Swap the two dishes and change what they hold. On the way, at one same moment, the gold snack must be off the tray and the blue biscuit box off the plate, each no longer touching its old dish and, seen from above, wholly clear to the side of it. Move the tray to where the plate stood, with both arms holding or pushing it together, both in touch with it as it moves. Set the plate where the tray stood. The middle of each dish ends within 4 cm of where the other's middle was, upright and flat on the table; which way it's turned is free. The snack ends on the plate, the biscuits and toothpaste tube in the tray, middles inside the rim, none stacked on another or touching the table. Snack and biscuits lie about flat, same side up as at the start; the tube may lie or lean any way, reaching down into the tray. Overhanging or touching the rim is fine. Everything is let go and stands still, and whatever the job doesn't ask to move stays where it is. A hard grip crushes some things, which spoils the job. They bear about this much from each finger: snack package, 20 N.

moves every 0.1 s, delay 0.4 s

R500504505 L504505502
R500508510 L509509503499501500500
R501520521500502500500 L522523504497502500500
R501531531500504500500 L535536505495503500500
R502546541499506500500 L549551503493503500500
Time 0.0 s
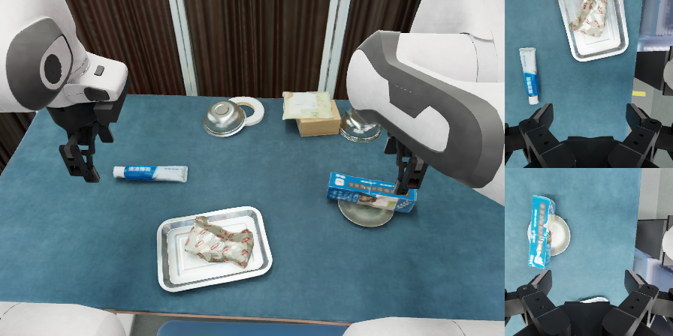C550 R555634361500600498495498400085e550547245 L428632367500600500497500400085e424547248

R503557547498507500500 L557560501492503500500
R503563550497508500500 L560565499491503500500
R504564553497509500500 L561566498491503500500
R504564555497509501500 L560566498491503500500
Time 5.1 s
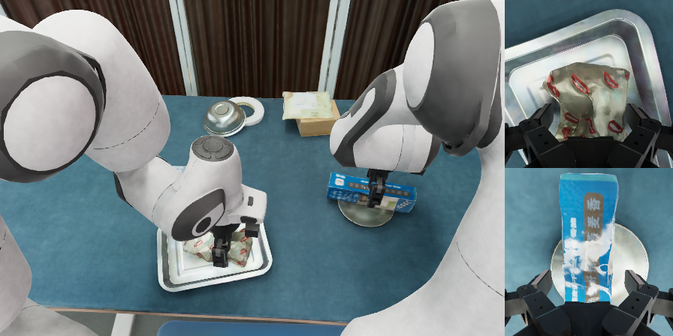C550 R564695395500600500480500402085e555548317 L478703361500600499486499401085e442546314

L498500499
L498499499
L499499499
hold
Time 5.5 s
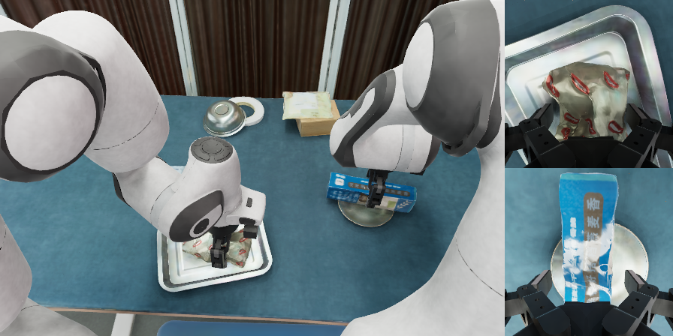C550 R564695395500600500480500402085e555548317 L478703361500600500486500401085e442546314

hold
hold
hold
hold
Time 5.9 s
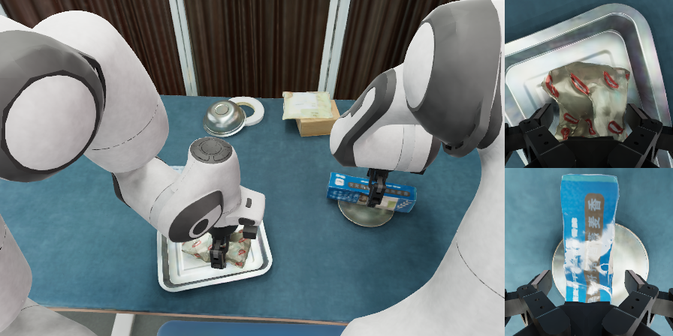C550 R564694395500600501480500402085e555548317 L477703361500600500486500401085e441546314

L498499501
L496500501
L494500501
L493500502
L494500502
L495500502
L496500502
L496500503
L497500503
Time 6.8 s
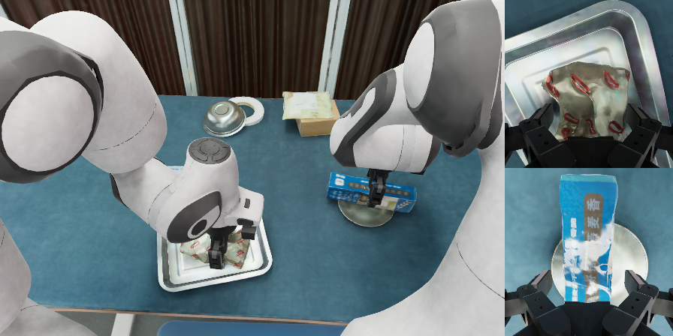C550 R564694395500600501480500402085e555548317 L477703361500600499486499401085e441546313

L498500503
L499500502
hold
hold
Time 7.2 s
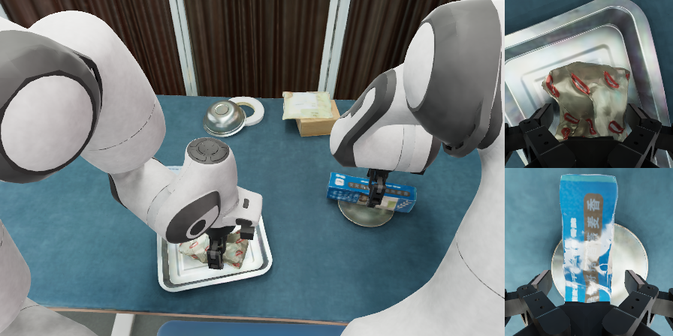C550 R564694395500600501480500402085e555548317 L476703361499600499486499401085e441546313

L502500500
L502500500
L502500500
L502500500
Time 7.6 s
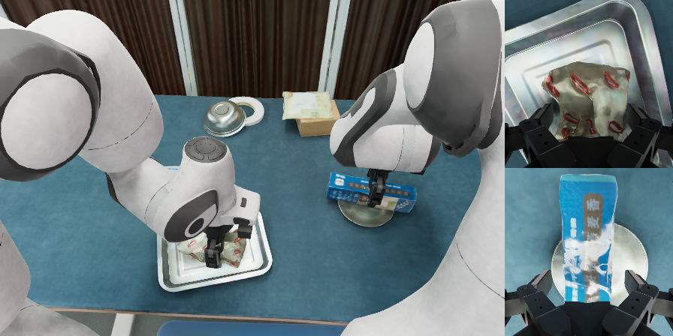C550 R564694395500600501479500402085e555548317 L475703361499600499486499401085e441546314

L502500500
L502500500
L502500500
R500500500500500500460 L502500500500500499493
R500500500500500500460 L502500500500500499493
R500500500500500500460 L502500500500500499495
R500500500500500500460 L501502499
R500500500500500500460 L501502499
R500500500500500500460 L501502499
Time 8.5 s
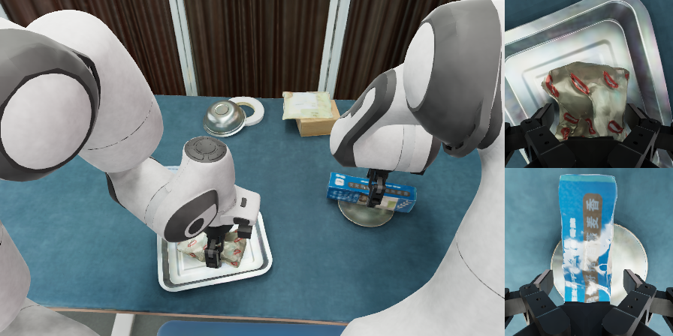C550 R564695395500600500479500402072e555548317 L475702362500600500485500401078e441546313

R500501500500500499460 L501502499
R500501500500500499460 L500502499
R500501500500500499460 L500502499
R500501500500500499460 L500502499
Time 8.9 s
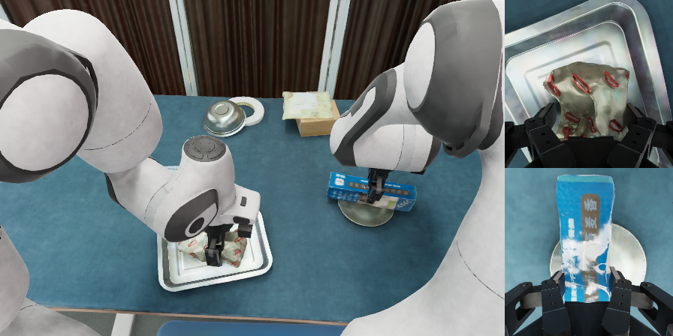C550 R564694395500600500479500402045e555548317 L475702362500600500485500401078e440545313

L500502499
L500502499
L500502499
L500502499
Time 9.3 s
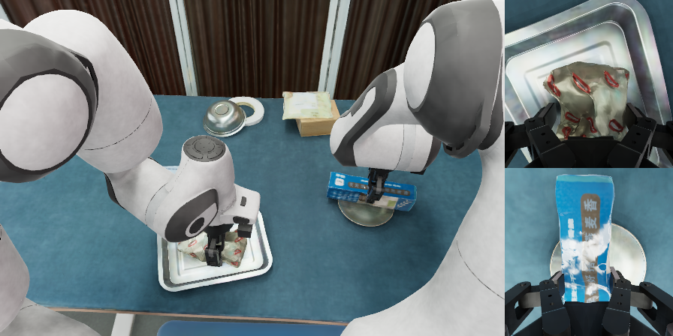C550 R564694395500600500479500402045e555548317 L475702362500600500485500401078e440545313

R499497500 L500497499
R499493500 L500493499
R499483500 L500481499
R500473500 L500470499
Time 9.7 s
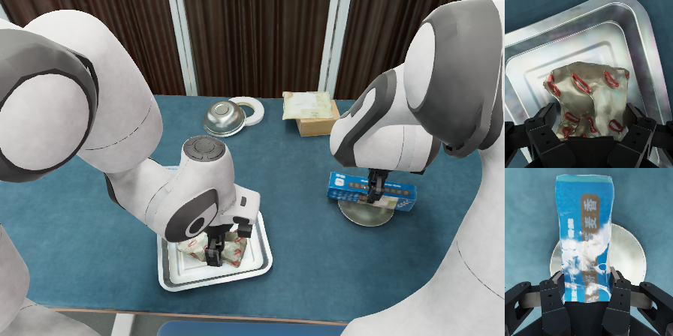C550 R564694395500600500479500402045e554548317 L475703362501600500485500401078e440545313

R500469500 L498465499
R500469501 L495463500
R500477500 L493469500
R500485500 L492476499
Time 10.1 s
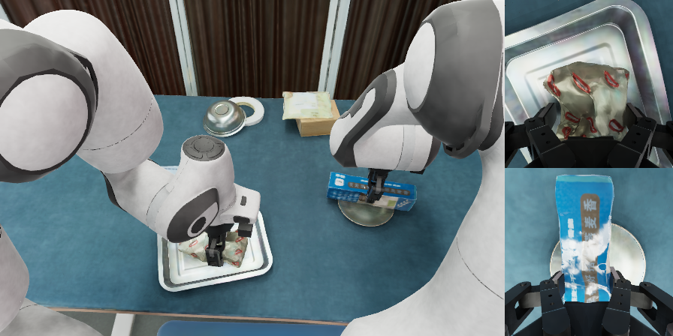C550 R564693395501600500479500402045e554547315 L477702361502600499486499401078e440545312

R500491499 L493483498
R500495498 L493487498
R500495498 L494488499
R500495499 L494488499
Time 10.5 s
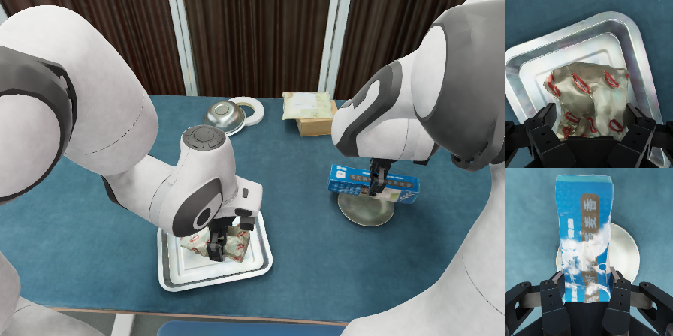C550 R564686395501600500479501402045e554545311 L477696362502600500486500401078e439543306

R500495499 L495488500
R501495499 L497491500
R501497499 L498494500
L499498499
